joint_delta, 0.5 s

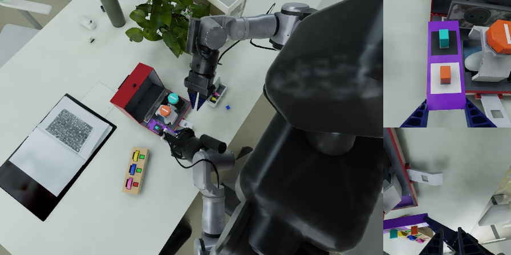R joints -44 -48 36 -101 -89 80 44, 308 -63 162, -19 49 -85, -98 -8 17, 18. L joints -4 23 -48 -126 -23 74 25, 332 73 85, 72 -8 -69, 7 -98 19, 40. Camera 154 190 918, 15 -22 -96, -83 -56 0

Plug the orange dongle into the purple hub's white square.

R527476471502486513469499 L407438466676446512500460
